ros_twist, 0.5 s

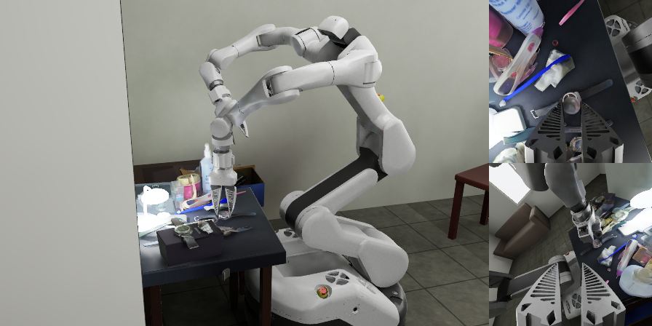R 322 -182 262, -13 74 -66, 77 -34 -54, 52. L 441 -15 34, -1 1 -100, -87 49 1, 41. Camera 973 1691 877, -32 -88 -34, -94 34 0

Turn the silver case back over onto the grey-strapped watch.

right_twist: {linear: {x: 0.000, y: 0.000, z: 0.000}, angular: {x: 0.00, y: 0.00, z: 0.00}}
right_gripper: {position: 0.054}
left_twist: {linear: {x: -0.005, y: -0.009, z: -0.013}, angular: {x: 0.00, y: 0.00, z: 0.00}}
left_gripper: {position: 0.037}
